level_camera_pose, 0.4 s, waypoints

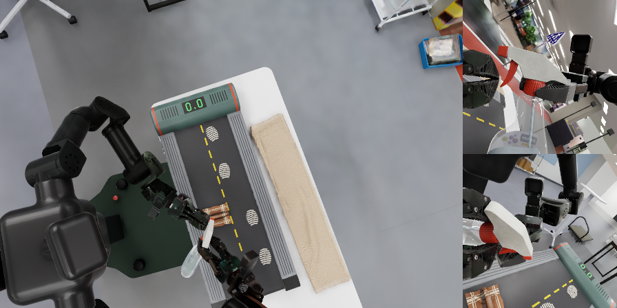R -88 1187 -153, -62 45 64, 71 68 21, 29. L -68 1233 -115, 84 0 -54, -48 45 -75, 0. Camera 1477, 1 99 12, 100 -1 0
R478797212438545564571568521029 L483808221584500446452545425000

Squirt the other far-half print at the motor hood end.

R478797211438545564571567522000 L483809222585500447452545425000
